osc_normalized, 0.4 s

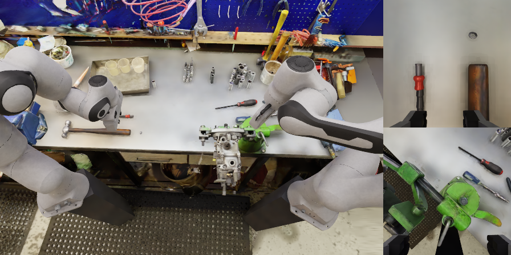R 226 -285 320, 0 3 -100, 71 -70 -2, 78. L 337 354 74, 0 -1 -100, -100 0 0, 35. Camera -218 -17 1077, 45 1 -89, 3 -100 1

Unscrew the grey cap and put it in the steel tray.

[0.000, 0.000, 0.000, 0.000, 0.000, 0.000, -0.99, -0.273, -0.242, 0.026, -0.015, -0.031, 0.015, 0.12]
